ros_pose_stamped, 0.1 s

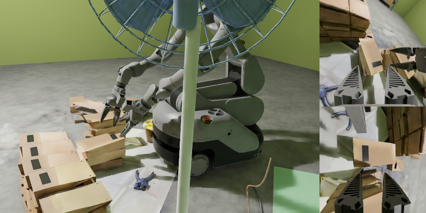R 592 -215 240, 40 5 -91, 91 8 40, 82. L 544 -45 268, 47 -50 -73, -20 -86 46, 101. Camera 862 1410 936, -33 -88 -34, -93 36 0
right_pose: {position: {x: 0.5916, y: -0.2146, z: 0.2403}, orientation: {x: 0.659, y: 0.723, z: 0.156, w: 0.135}}
right_gripper: {position: 0.0822}
left_pose: {position: {x: 0.5440, y: -0.0451, z: 0.2679}, orientation: {x: 0.929, y: -0.035, z: 0.262, w: 0.259}}
left_gripper: {position: 0.1008}

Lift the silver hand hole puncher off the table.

right_pose: {position: {x: 0.5915, y: -0.2145, z: 0.2403}, orientation: {x: 0.659, y: 0.723, z: 0.156, w: 0.135}}
right_gripper: {position: 0.0819}
left_pose: {position: {x: 0.5350, y: -0.0166, z: 0.2270}, orientation: {x: 0.934, y: -0.100, z: 0.260, w: 0.224}}
left_gripper: {position: 0.1001}
